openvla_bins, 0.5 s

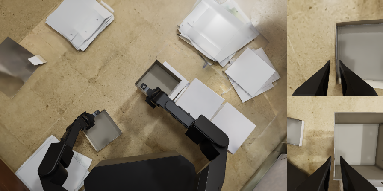R 43 4 1182, -24 -9 97, 66 -75 9, 23. L -342 148 1354, 9 -9 99, 59 81 2, 23. Camera 1416, 0 -13 -99

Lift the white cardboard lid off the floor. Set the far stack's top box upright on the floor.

125 127 141 128 127 128 62 129 127 141 129 128 128 60
